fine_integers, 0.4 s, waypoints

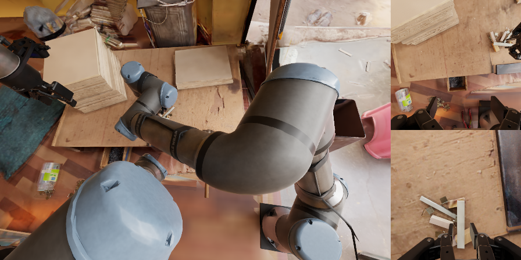R 420 278 57, 0 0 -100, -100 7 0, 32. L 297 502 331, -1 0 -100, 2 -100 0, 88. Camera 81 -4 767, 36 11 -93, 13 -99 -7
41967,27751,5674,21433,-22920,5,3169,29724,50209,33140,31406,267,-101,8758

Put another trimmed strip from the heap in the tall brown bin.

41839,26776,3266,21355,-22979,11,3191,29735,50224,33141,31397,268,-119,8760
